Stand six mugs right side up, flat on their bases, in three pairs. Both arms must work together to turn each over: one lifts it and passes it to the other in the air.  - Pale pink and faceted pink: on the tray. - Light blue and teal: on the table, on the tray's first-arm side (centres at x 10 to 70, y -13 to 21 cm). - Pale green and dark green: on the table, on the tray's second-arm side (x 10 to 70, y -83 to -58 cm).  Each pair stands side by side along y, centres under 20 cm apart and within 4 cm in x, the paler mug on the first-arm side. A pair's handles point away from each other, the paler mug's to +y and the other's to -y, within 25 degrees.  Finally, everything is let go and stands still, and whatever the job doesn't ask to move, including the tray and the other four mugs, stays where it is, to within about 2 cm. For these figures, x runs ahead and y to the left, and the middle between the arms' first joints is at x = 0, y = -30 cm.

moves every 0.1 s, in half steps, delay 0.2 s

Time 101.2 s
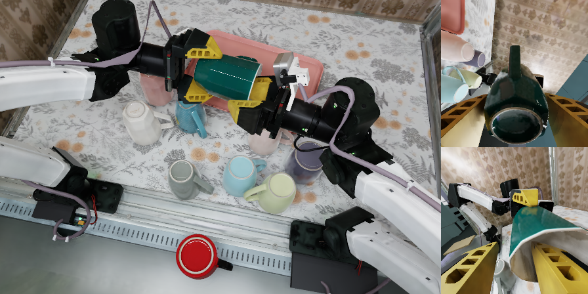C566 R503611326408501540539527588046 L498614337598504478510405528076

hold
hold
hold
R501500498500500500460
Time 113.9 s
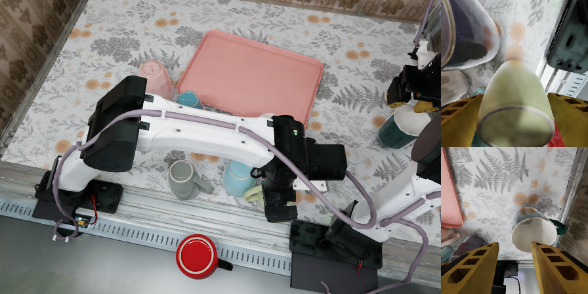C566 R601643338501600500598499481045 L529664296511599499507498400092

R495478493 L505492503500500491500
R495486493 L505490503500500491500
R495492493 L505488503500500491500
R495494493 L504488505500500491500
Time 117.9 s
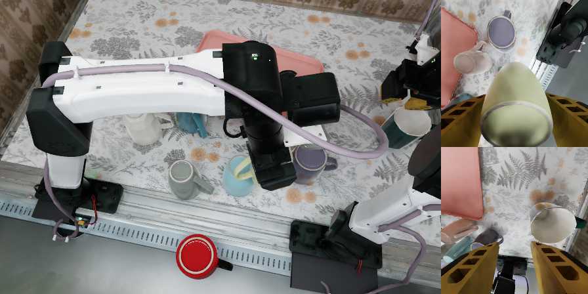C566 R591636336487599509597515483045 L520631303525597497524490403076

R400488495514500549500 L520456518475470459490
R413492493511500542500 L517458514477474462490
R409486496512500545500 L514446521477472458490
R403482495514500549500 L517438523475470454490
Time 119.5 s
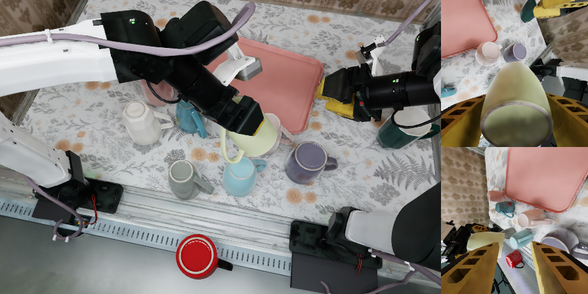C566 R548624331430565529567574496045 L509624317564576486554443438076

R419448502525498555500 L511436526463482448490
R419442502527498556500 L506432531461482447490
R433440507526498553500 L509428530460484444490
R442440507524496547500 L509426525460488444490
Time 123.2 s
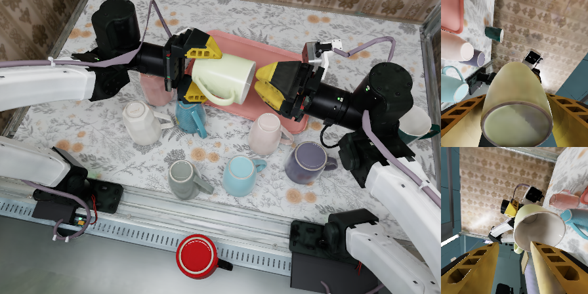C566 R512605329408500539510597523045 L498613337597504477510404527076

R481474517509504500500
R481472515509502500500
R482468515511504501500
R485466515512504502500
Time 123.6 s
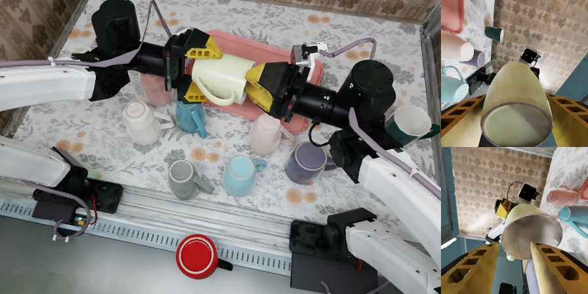C566 R508608331408503538510598519045 L498613337597504477510404527076

R483466514512502502500
R482464515512502502500
R482464515512502502500
R486462513512502502500
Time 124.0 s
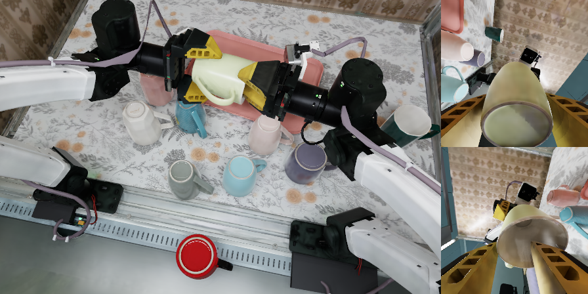C566 R506609332408503538511598518045 L498613337597504477510404527076

R492464511512502502500
R495464509512502502500
R496464507512502502500
R497466505512502502500
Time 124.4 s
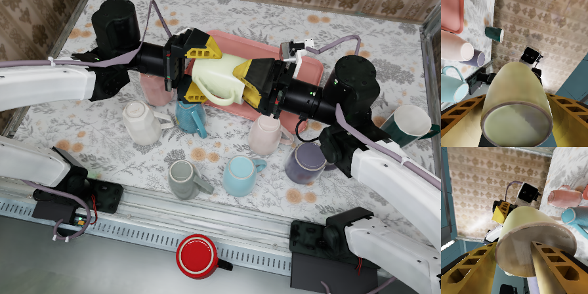C566 R504609333408503539511598518045 L498613337597504477510404527076

R499466506512500502500
R499466506512500502500
R498470504511500501500
R499482502509500500500
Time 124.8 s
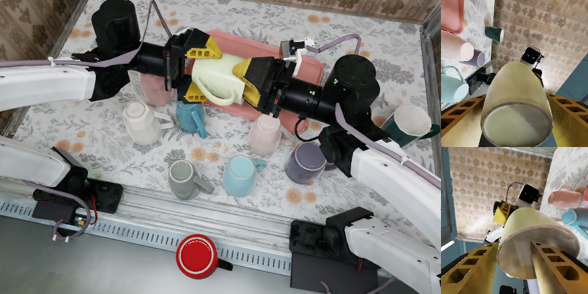C566 R504608333408503539511598518045 L498613337597504477510404527076

R500494500
hold
hold
R500500500500500500460
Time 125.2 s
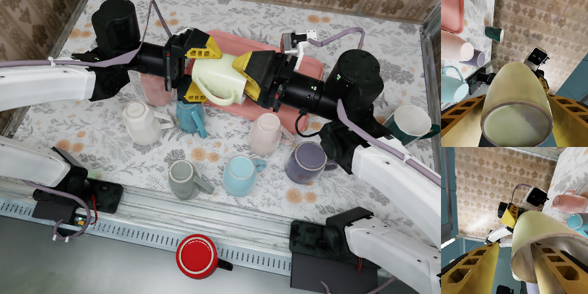C566 R503604334408500540510597523045 L498613337597504477510404527076

R500500500500500500460
R500500500500500500474
R500500500500500500493
R500500500500500500493
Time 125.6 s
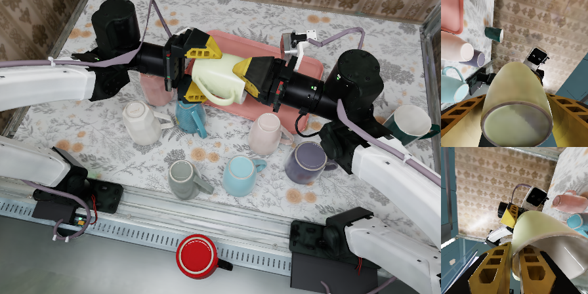C566 R503604334408500540510597523007 L498613337597504477510404527076

R500500500501500498493
hold
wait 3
L500502500499498502518
L500502500499498502518
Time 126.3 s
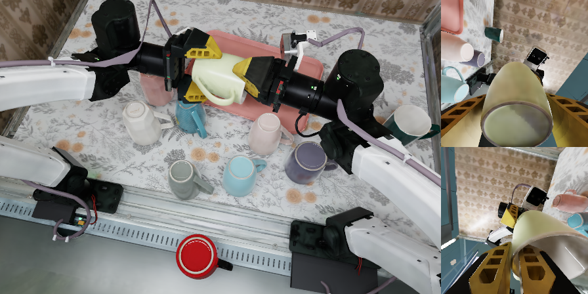C566 R503604334408500539510597522007 L498613337597504478510404526076

L500502500499500502516
R501494498
R501488498
R501488498
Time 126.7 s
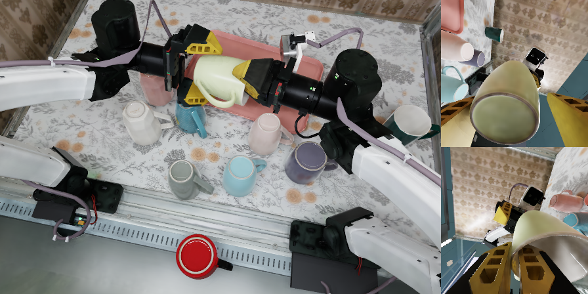C566 R503606334408503540512597523006 L498613337597504478510404528092

R501488498
R501488498
R519488490 L487496507
R539488483 L473496512
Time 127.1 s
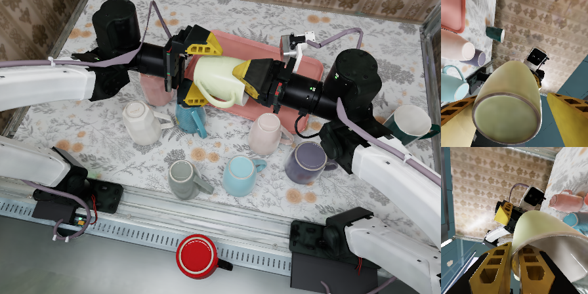C566 R503606334408503540512597522006 L498614337597505478511405529092

R555492496497506501494 L456496517504500500500
R558504507489510499494 L448498512505502503500
R546528532473516492494 L460502503507504508500
R537542554461520488494 L474510497507504515500
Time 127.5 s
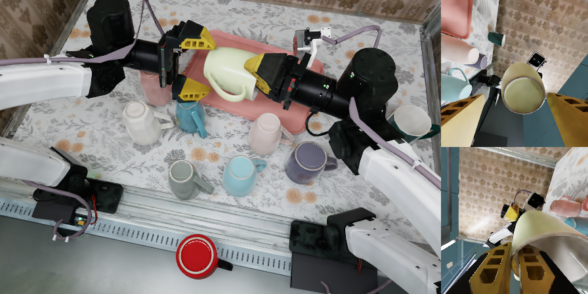C566 R508603335410500543511596524006 L495615341598505481511405530092

R522532544469516490494 L489508492507506513500
R528534554470522488494 L490516497508504518500
R537544561465528485494 L488524505510500524500
R547550573459532482494 L485528515512494532500
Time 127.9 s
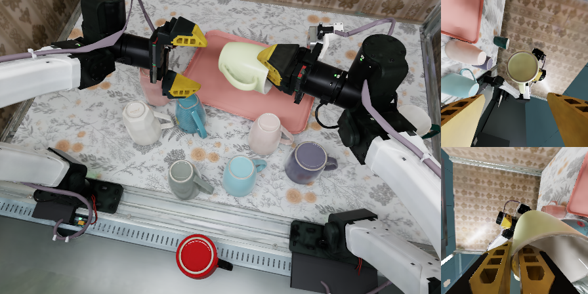C566 R515605342415508551516598510006 L490616343598512483517405528092

R555554575459536480494 L483538518514492537500
R559562564458534477494 L478550520511490542500
R561568556456534476494 L477558522509490546500
R564570546454532475494 L473562524506488547500
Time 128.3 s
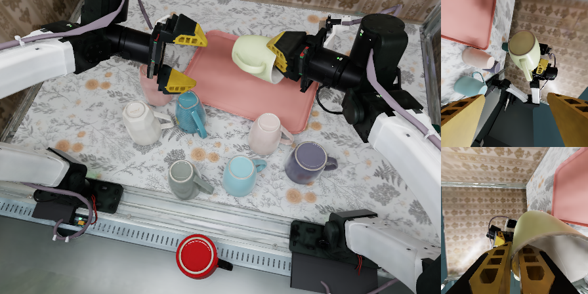C566 R520608352423521561521597494006 L489616345596524486526406522092

R566570538454530475494 L473560524506490547500
R570572527453528474494 L469556524506490547500
R570572518453526474494 L469552524509490546500
R571572507451524473494 L466548525509490546500
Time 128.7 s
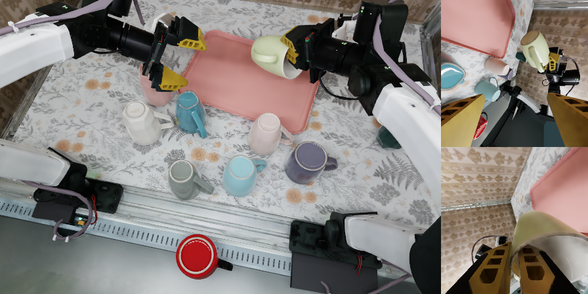C566 R529615361438540567528592471006 L486622349590543494544412519092

R571572500449524472494 L466548525509490546500
R572572489446522473494 L466546525509490546500
R574572481446520473494 L464544524507490545500
R576572469444518474494 L462540523506492547500
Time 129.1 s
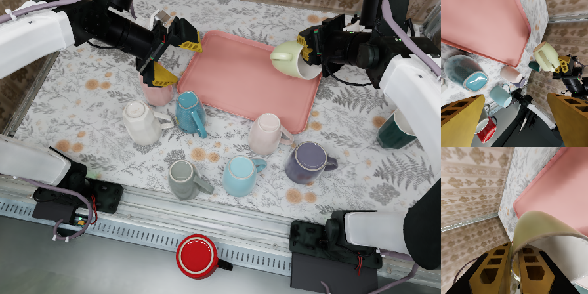C566 R542623367456562565533579448006 L481628355577563504562423518092

R575570459442518473494 L463538521506492547500
R574566447439516474494 L462536520508492548500
R572564439436514474494 L460536519508492548500
R573560428434512475494 L457534520506492547500
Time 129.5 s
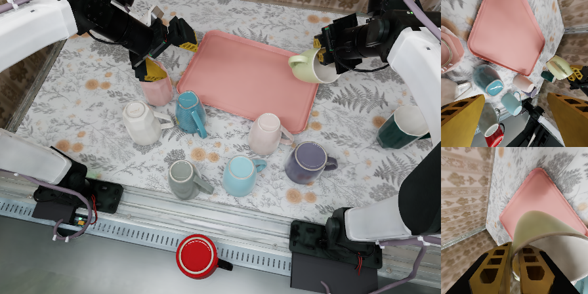C566 R553629368472578556534562430006 L475632359562577512575437518092

R572560418431512476494 L456530522506492547500
R569554408430510478494 L453528520508492548500
R567548398427508479494 L453526520507492549500
R562552395426506480494 L451524519507492549500
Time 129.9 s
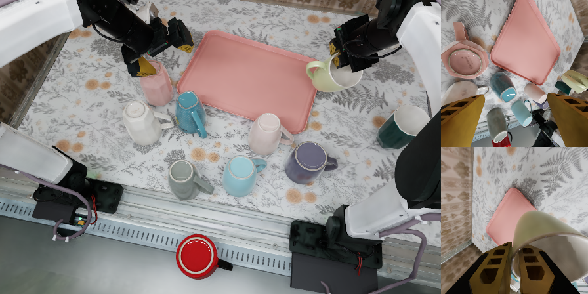C566 R564634366486590541534543416006 L469634363545587519585452520092

R557558392428504481494 L448522520507490549500
R540574397436502488494 L447518519507490549500
R525582404443500492494 L447516519507490549500
R512582415453498495494 L447512517505490549500
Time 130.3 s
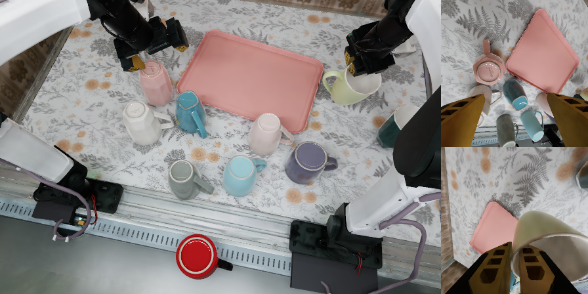C566 R574638361498597523532522408006 L463636367525593526592469522092

R505588421457498499494 L448512515505490546500
R501574428462498500494 L459510507500492537500
R501564439468498501494 L466514504502492530500
R501558444472498501494 L472518501499494527500
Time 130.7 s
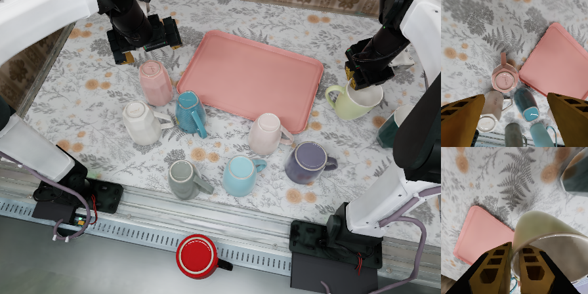C566 R576646356501599513532512406006 L457636371506595531596485525092

R501556444472498501494 L480520498499496522500
R500556441470498502494 L483526498497496519500
R500552441470498502494 L487526495497496514500
R500554438470498502494 L489530494496496511500
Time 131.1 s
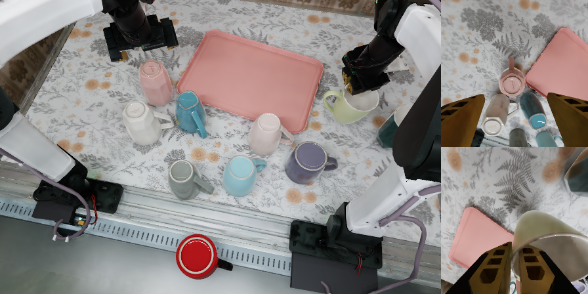C566 R576650356501599513532512406006 L454637372498594533596493526092

R499556436468500501494 L490534492496496511500
R499556436468500501494 L490540490493496512500
R501554436468500501494 L491542491494496511500
R498548437470500502494 L494536494495496509500
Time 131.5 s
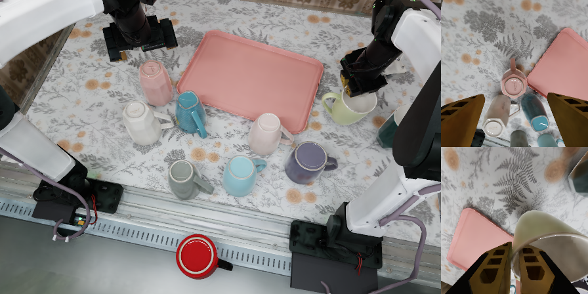C566 R577653357501599513533512406006 L453637372496594533596495527092

R499544436467500502494 L496534495497496510500
R497538435467500502494 L497528496498496508500
R497538435467500502494 L497528496498496508500
R497534435470500502494 L497528496496496507500
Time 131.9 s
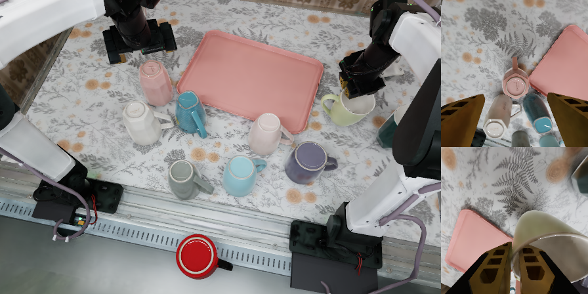C566 R577654357501599514533512406006 L453639371494594532596496527092

R497534435470500502494 L497528496496496507500
R498530437470500502494 L497524496496498507500
R498522449476500503494 L498514499
R499510456480500503494 L497504501
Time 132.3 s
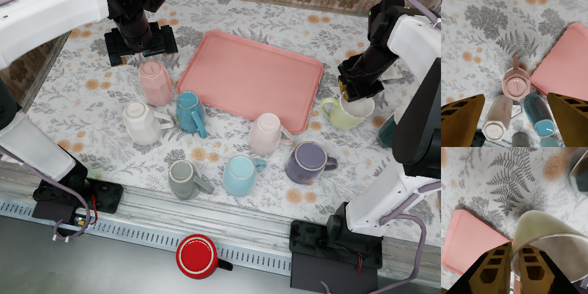C566 R577657355501599510533509406006 L453641371492595531596499528092

R498510458480498503494
R498510458481500501494
R495508463483500502494
R493506471487500502494
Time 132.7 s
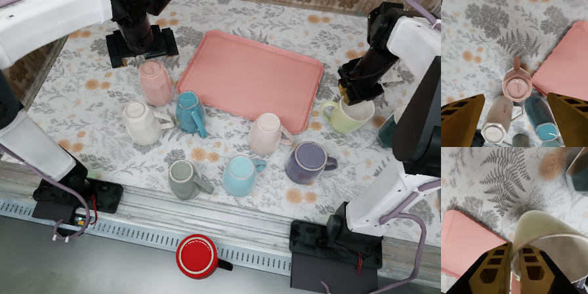C566 R577658353501600507533506406006 L452642371491595531596500528092

R494504481490500501494
R495502488495500502494
R494502490
R496502491
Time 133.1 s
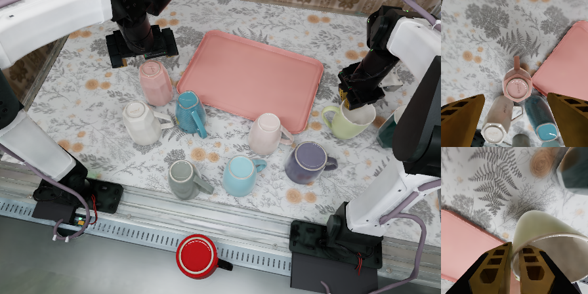C566 R577659351501600503533502406006 L452642371491595531596500528092

R496502491
R496502491
R496502491
R496502491
R496502491
R498502492
R498502492
R498502492
R498502492
R498502492
R497502494
R497502494496500503540 L503518504
R497502494496500503540 L503538506500504500500
R499502502500500500529 L505554507
R501498523510500499500 L508560511
R504480530514500499500 L513554514505504496500
